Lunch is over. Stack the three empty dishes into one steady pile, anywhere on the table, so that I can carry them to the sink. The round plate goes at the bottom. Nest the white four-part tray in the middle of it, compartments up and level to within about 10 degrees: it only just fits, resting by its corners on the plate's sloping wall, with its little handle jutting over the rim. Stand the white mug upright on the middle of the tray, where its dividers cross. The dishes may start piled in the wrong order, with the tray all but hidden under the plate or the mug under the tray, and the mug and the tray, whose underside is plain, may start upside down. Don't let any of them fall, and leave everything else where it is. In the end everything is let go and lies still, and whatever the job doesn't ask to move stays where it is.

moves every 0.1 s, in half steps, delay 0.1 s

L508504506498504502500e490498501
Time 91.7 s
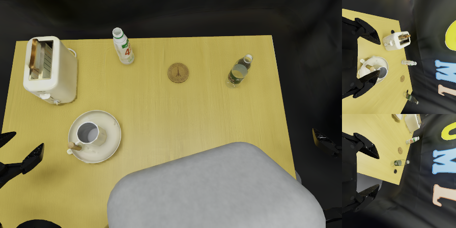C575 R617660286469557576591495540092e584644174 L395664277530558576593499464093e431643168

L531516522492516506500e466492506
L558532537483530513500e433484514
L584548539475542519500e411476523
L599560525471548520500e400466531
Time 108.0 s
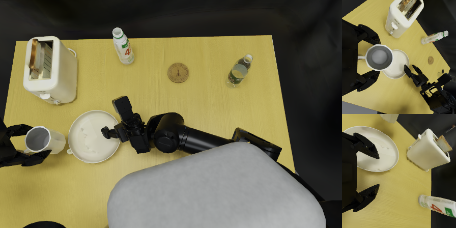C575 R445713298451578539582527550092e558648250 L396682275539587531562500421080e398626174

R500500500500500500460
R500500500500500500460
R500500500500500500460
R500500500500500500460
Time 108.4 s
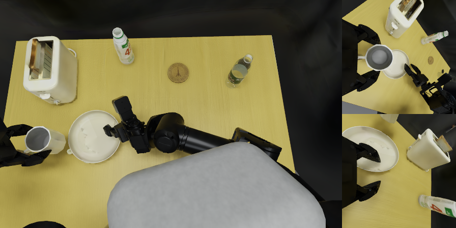C575 R445713298451578539582527550062e558648250 L396682275539587531562500421080e398626174

R500500500500500500460
R500500500500500500460
R500500500500500500468
R500500500500500500483
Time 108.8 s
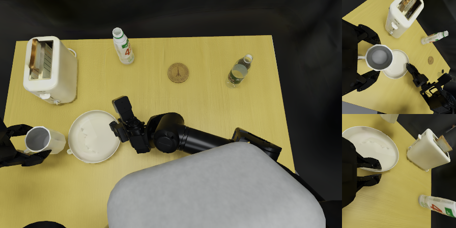C575 R445713298451578539582527550010e558648250 L396682275539587531562500421080e398626174

hold
hold
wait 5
R498474504e505492512
R498428502e514478537
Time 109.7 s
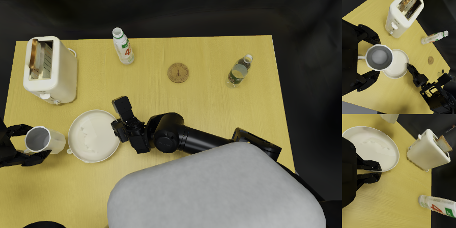C575 R446713298451578539582527550003e558647251 L396682275539587531562500421080e398626174

R496412500e516474543
R496446502e509484525
R500488500
hold
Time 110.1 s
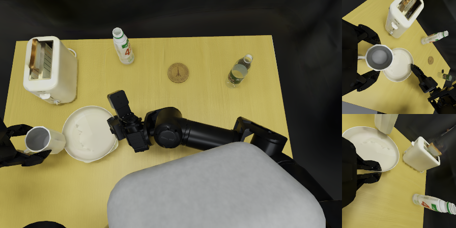C575 R445701299451578539582527550003e560644256 L396682275539587531562500421080e398626174

hold
hold
R512504507e512502497
R550514531498502506497e545508488
R607524562495504510497e590512475
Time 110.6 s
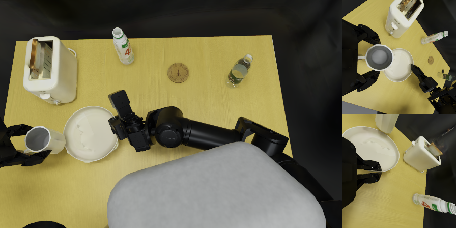C575 R447702300450577538582528551003e563644256 L396682275539587531562500421080e398626174

R668536581498506506497e622510463
R708534586500506504497e637500451
R727526569500504498497e639486444
R724516550502502494497e625474447
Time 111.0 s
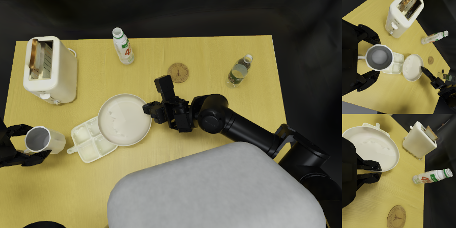C575 R482708314448576538581531550003e586645249 L396682275539587531562500421080e398626174

R683504530502500492497e599470453
R617500514500500494497e560478471
R542496504e523492487
R506498498
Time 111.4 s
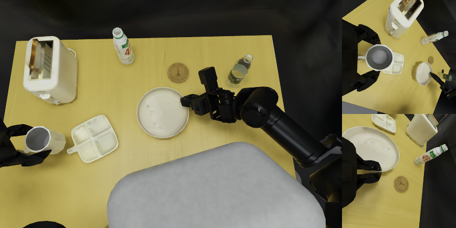C575 R513710320451578539582527550003e603640241 L396682275539587531562500421080e398626174

R496500494
R498500496
hold
hold
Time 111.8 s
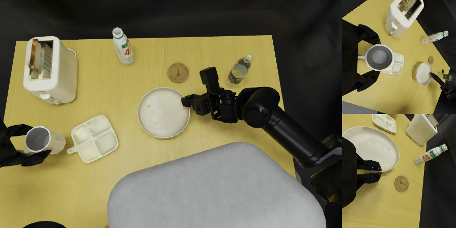C575 R514709320451578539582527550003e604640241 L396682275539587531562500421080e398626174

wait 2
R500516502e496504498
R500550502e486512493
R500562496e484514491
R499540488e490508493
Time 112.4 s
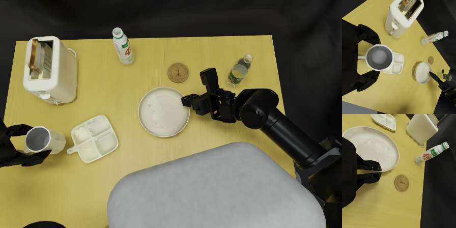C575 R514715321450577540582527550003e603641240 L396682275539587531562500421080e398626174

R498510496
R496500500
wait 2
R498500500500500498516
R500500500500500498516
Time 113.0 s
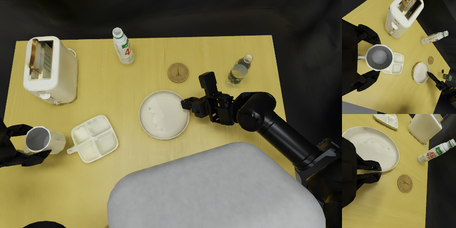C575 R514718320451578539582527550004e602642240 L396682275539587531562500421080e398626174

R498500500500500500513
R502500502500500500506
R502502500
hold
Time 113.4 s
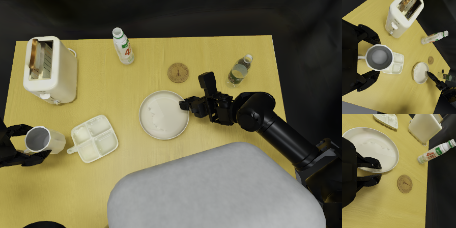C575 R513718320451578539582527550018e602642239 L396682275539587531562500421080e398626174

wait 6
R512474493e517492491
R533426476e545476478
R537410474e553472475
R521450487e529484484
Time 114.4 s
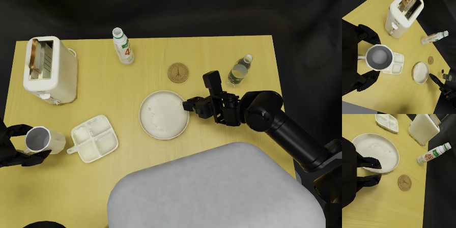C575 R517709317451578538582527550018e606640238 L396682275539587531562500421080e398626174

R502488494
R500502494
hold
hold
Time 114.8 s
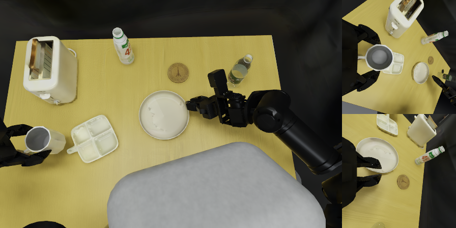C575 R519705316451578539582527550018e609638237 L396682275539587531562500421080e398626174

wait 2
R490500497e498502500
R464498494500500506500e492504506
R427494484499498514500e483508511
R399494474497496520500e475512517
R380494463495496522500e469512524
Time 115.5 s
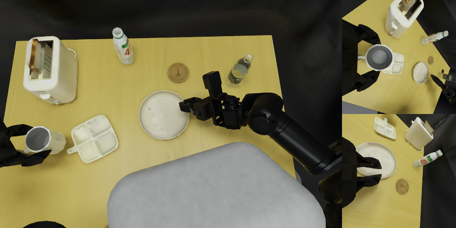C575 R510704314446575539580532550018e607639238 L396682275539587531562500421080e398626174

R366490455493496524500e462512530
R361492442491496524500e456512532
R363496434489498521500e452512533
R372500427489498517500e452508535
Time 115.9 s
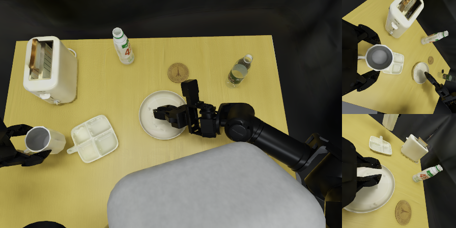C575 R483702305433566535573549548018e599642243 L396682275539587531562500421080e398626174

R384506422489498513500e452506537
R402516420487500509500e452502535
R422524422488500505500e454500534
R442530429490500501500e458496532
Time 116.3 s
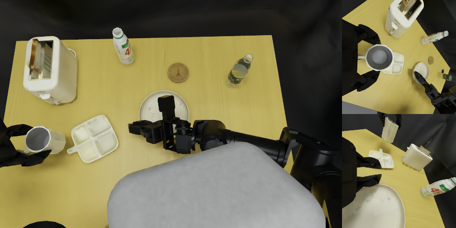C575 R461703290427561530568560542018e590643250 L396682275539587531562500421080e398626174

R459534438492500500500e462496528
R473536448494500496500e467494524
R486534459496500494500e473494521
R492524471e481494517
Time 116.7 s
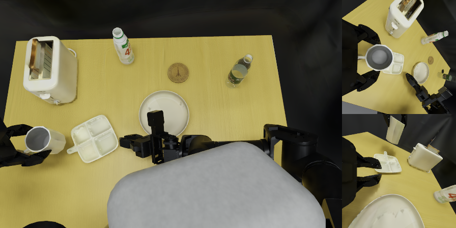C575 R453709279428563528569562537018e583642255 L396682275539587531562500421080e398626174

R497516484500500498500e489496511
R498506494e494498506
hold
hold
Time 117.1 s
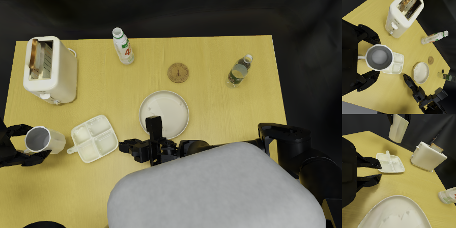C575 R452712276428564528570562536018e581642257 L396682275539587531562500421080e398626174

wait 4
R498508506498498496500e494496508
R491522520492490492500e477490521
R482528537489484487500e460480536
R475516555485484487500e447472547
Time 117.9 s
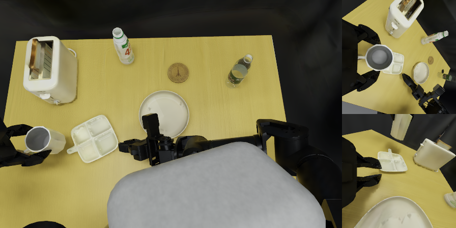C575 R451716277430569520571560538018e578640259 L396682275539587531562500421080e398626174

R471496548480484491500e443468547
R472478541482488497500e452468539
R480478529488494499500e469478524
R491488516e485490509
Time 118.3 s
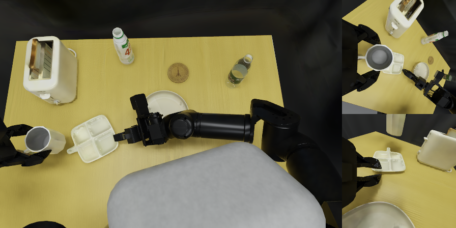C575 R446716283433574503570561537018e568635267 L396682275539587531562500421080e398626174

R498496506
hold
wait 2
R490508499e488500499
R476526501e466504498
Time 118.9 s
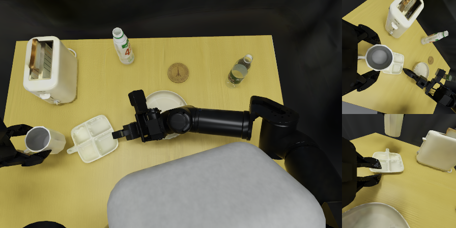C575 R445715285433574502570562537018e566634268 L396682275539587531562500421080e398626174

R474532499e460504496
R488520497e478504497
R498510496
R500504498
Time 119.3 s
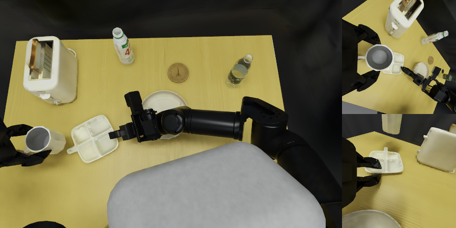C575 R441719285433574502570562537018e561634268 L396682275539587531562500421080e398626174

R500504496
R500504496
R500502496
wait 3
R502502500500500500481
R502500500500500500481
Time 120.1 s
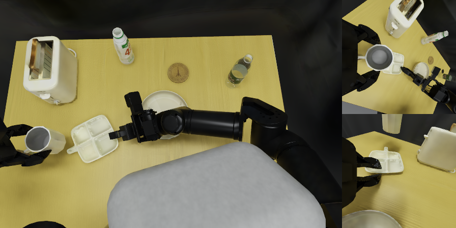C575 R441719285433574502570562537015e561634268 L396682275539587531562500421080e398626174

R500500500500500500488
R502500500500500500495
R502502500500500500495
R502502500500500500495
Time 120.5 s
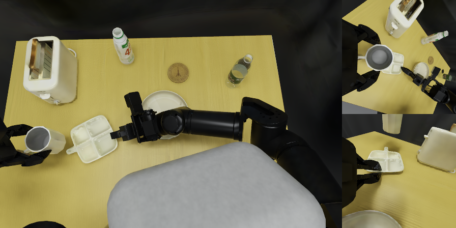C575 R441719285433574502570562537005e561634268 L396682275539587531562500421080e398626174

R500502502
R500500500
R502500500
R500500500
hold
R498470502e510492509
R500410502e529478522
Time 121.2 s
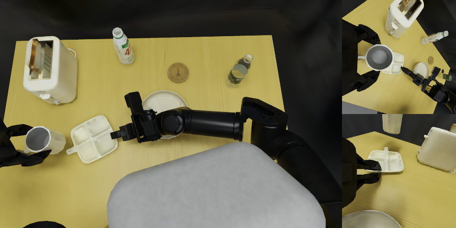C575 R442719284433575502570561537005e562634268 L396682275539587531562500421080e398626174

R498384504e535472524
R489420509e517482515
R494474504
R498496500
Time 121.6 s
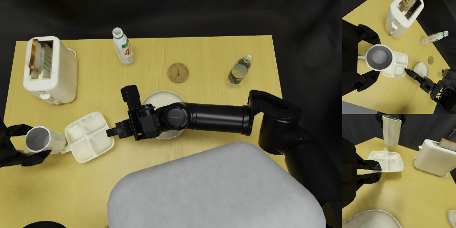C575 R442704285433575502570561537005e566631271 L396682275539587531562500421080e398626174

R496494502
R496494502
R496494500
R498496500
R498496500
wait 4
L486502495e490486497
L458504494e466452496
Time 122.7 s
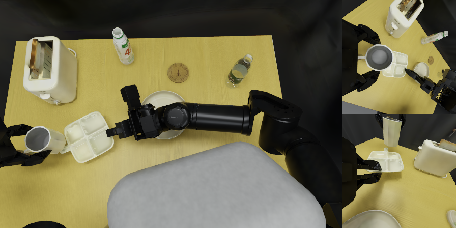C575 R442704285433574502570562537005e566631271 L396682275539587531562500421080e397624174

L434502494e450428501
L440500497e458438508
L468500498e480470507
L492500500
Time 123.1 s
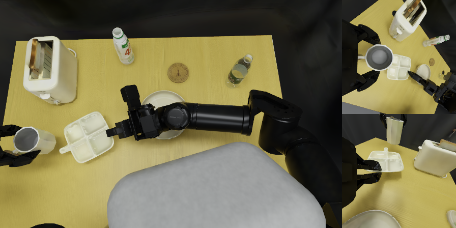C575 R442704285433574502570562537005e566631271 L387682275539587531562500421080e391615174

hold
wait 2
R510500507e508500500
R535502520498502502495e532502496
R572506536496506506495e565506488
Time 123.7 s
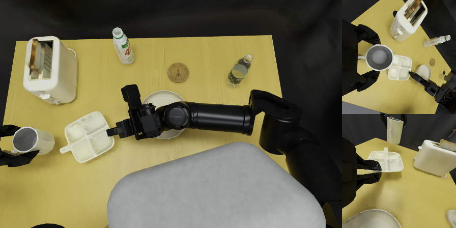C575 R443704286433574502569562537005e569631270 L386682275539587531562500421080e390614175

R610510548494508506495e596506475
R641510552496510506495e614502464
R661504553498512506495e625492455
R678504544498510502495e625482445
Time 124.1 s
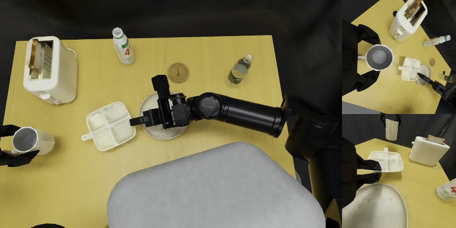C575 R467704296429571504568566531005e587630265 L386682275539587531562500421080e390614175

R681500532500508498495e617472440
R671496521502506496495e605466440
R650494508502504496495e587464445
R616494500502504494495e565468455
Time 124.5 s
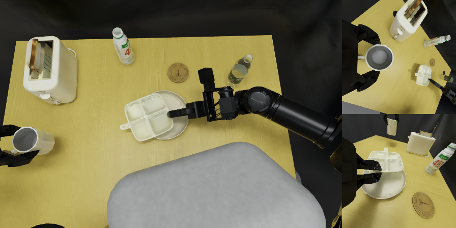C575 R502704302430571507570565529005e610625255 L386682275539587531562500421080e390614175

R572496496e538478472
R526498493e513492489
R504502494
R498504494
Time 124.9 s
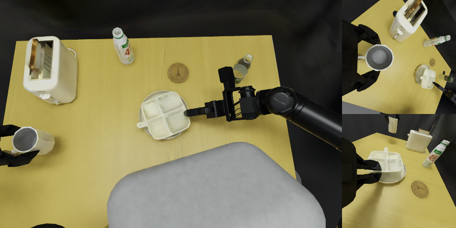C575 R515702302432573509572563528005e618621249 L386682275539587531562500421080e390614175

R498504494
R498504494
R498502496
hold
hold
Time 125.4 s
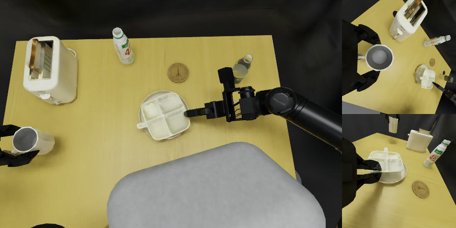C575 R515703302432573509572563528005e617621250 L386682275539587531562500421080e390614175

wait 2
R499518512e487508509
R496548536502498498495e467522522
R498554540e461524526
R499526524e479512515
R502506508
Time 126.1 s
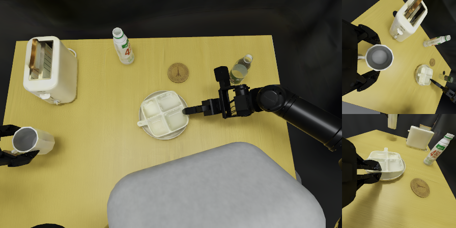C575 R514710307433573509572563529005e613624252 L386682275539587531562500421080e390614175

R502500504
R502498504
hold
hold
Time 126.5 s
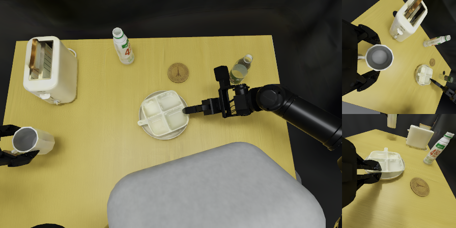C575 R514711307433573509572563529005e612625253 L386682275539587531562500421080e390614175

R500504500
R500506500
R500508500
R500508500
R500508500
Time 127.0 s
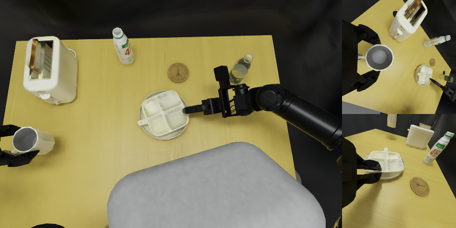C575 R514712308433573509572562530005e612625253 L386682275539587531562500421080e390614175

R498510498
R498510498
R500508496
R500506496
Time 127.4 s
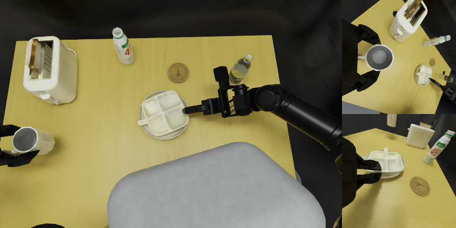C575 R514713308433573509572562530005e611625253 L386682275539587531562500421080e390614175

R500504498
hold
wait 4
R500500500500498500514
R500500500500498500509
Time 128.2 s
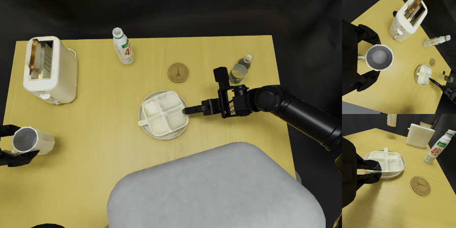C575 R514713307433573509572563530006e611625253 L386682275539587531562500421080e390614175

R502500500500500498507
R506504500
R504504500
R504504500
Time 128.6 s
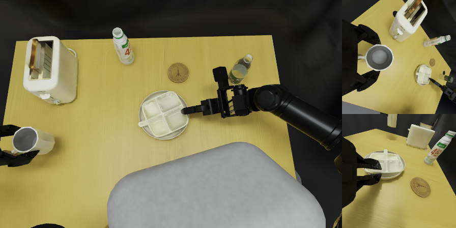C575 R513713307432573508572563530012e611625253 L386682275539587531562500421080e390614175

R504504500
R504504500
R504504500
R504502500
hold
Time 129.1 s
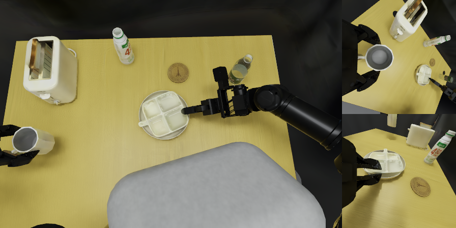C575 R514713307433573509572563530012e611625253 L386682275539587531562500421080e390614175

hold
R510492499e510488501
R528474498e528468500
R530466496e532462498
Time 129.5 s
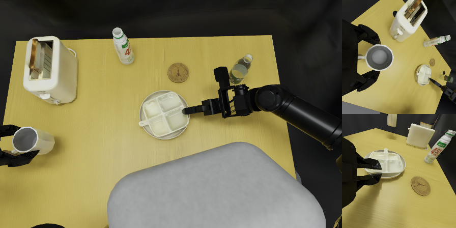C575 R516712307433574509573562529013e612624253 L386682275539587531562500421080e390614175

R510472501e516478499
R490482499
R486488499
R486488499
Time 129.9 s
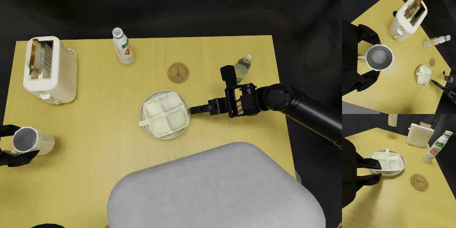C575 R520710307434575509574561529013e616620253 L386682275539587531562500421080e390614175

R486488499
R490490499
R492494502
R496496502
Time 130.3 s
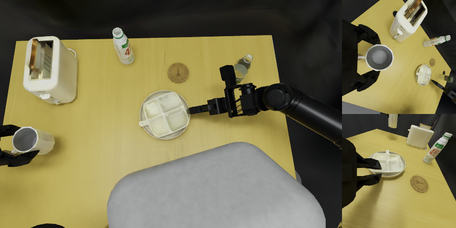C575 R519709307433574509573562530013e616620253 L386682275539587531562500421080e390614175

hold
hold
hold
R522478495e521484489
R567430480e558446461
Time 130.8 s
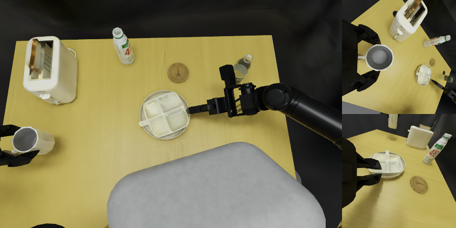C575 R519708306433574508572562530013e617618252 L386682275539587531562500421080e390614175

R600394467e584416439
R582408470e567424444
R535456482e530464472
R506490492
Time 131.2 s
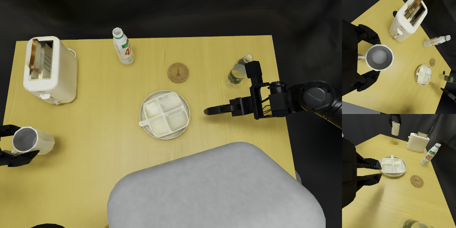C575 R534692301433574509572562530013e628607244 L386682275539587531562500421080e390614175

hold
R500504496
R500504496
R502504496
hold
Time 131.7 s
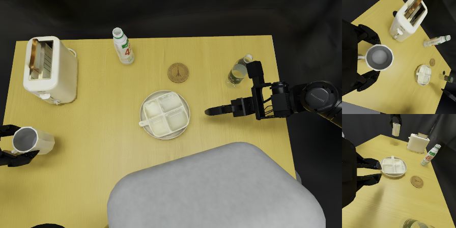C575 R534691300433574509572562530013e629606243 L386682275539587531562500421080e390614175

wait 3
L504502500e500502500
L514508507500500496490e502510504
L529518514500500494490e503520510
L545526523501500490490e507528516
L564532530501500488490e509536525
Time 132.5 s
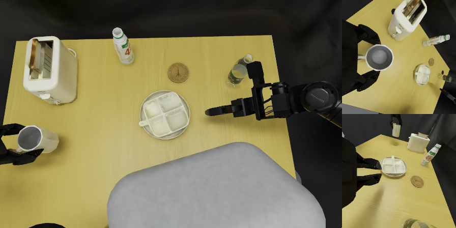C575 R534691300433574509572562530013e629606243 L390684276541586531562498421080e391617176

L580534538499502486490e510542531
L598534543499504486490e512548539
L611530552501506484490e514550545
L627526555501508484490e517552553
